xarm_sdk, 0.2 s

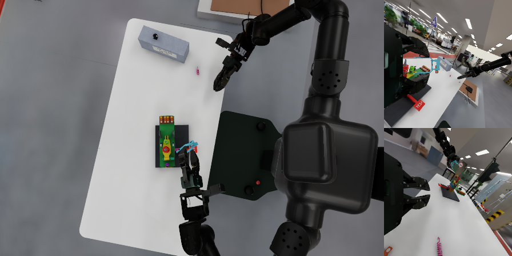R 310 -274 105, 33 88 -34, 44 -46 -77, 14. L 381 44 240, 32 -89 -31, -54 10 -83, 57. Camera 368 57 1193, 2 -11 -99, -98 -22 1
right.set_servo_cartesian([309.7, -274.1, 104.6, -113.9, -33.0, -7.1])
right.set_gripper_position(126)
left.set_servo_cartesian([380.8, 44.4, 240.3, -110.7, -27.1, -150.7])
left.set_gripper_position(513)

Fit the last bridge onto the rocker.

right.set_servo_cartesian([306.2, -299.2, 96.0, -121.6, -38.4, 0.9])
right.set_gripper_position(123)
left.set_servo_cartesian([387.0, 46.3, 245.7, -111.2, -17.7, -152.6])
left.set_gripper_position(144)
